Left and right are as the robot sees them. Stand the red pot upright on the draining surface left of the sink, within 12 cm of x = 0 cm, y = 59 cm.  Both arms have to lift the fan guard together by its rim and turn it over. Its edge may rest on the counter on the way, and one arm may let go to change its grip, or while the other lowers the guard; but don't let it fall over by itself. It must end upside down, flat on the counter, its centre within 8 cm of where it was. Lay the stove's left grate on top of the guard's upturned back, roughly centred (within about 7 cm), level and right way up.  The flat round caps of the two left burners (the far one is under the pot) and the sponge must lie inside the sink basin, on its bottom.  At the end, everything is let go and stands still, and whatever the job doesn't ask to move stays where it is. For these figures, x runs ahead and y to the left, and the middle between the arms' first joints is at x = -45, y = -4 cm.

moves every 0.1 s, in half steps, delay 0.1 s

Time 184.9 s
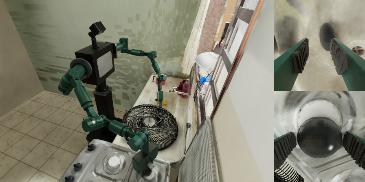C534 R514714349505600495426500433079e448648384 L562749531501578437497563577035e537629599

R500500500500500500487 L502440525
R500500500500500500494 L502458518
R500500500500500500494 L503476509
R500500500500500500494 L502490506
R501500502500500500504
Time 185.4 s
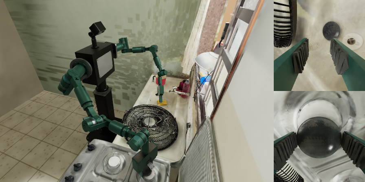C534 R513714349505600495426500433073e448648384 L563738536502578437496563577035e541615605

hold
hold
R501478504 L488478496491500499500
R502454506 L480456492481500500500
R502442518500492500500 L471428491470498500500
R503436531500486500500 L459404487461498499500
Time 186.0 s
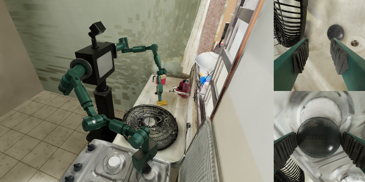C534 R513709351504600495427500431073e448648384 L559731535502571430498570571035e544614614

R497456552500472500500 L452400483458498500500
R496474565499458498500 L446396468453498500500
R493484575500452500500 L437412450454498502500
R491486575501452502500 L433430433458498500500
R493486575500452500500 L430456417464498500500e488586485
